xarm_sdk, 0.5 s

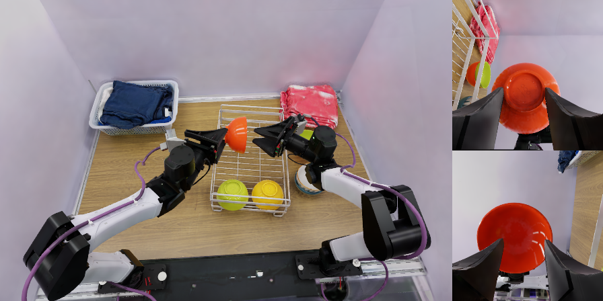R 346 -105 262, 62 78 1, 1 1 -100, 50. L 332 11 281, 90 -42 -8, 6 -7 100, 52. Camera -134 25 896, 56 -3 -83, -6 -100 0
right.set_servo_cartesian([345.5, -104.8, 261.7, -89.2, 0.1, -38.6])
right.set_gripper_position(494)
left.set_servo_cartesian([331.6, 10.8, 281.5, 94.7, -2.2, 65.0])
left.set_gripper_position(513)

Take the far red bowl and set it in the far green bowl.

right.set_servo_cartesian([347.1, -94.1, 259.7, -86.8, 2.8, -39.0])
right.set_gripper_position(500)
left.set_servo_cartesian([324.0, 20.3, 314.4, 89.4, 3.8, 66.5])
left.set_gripper_position(102)
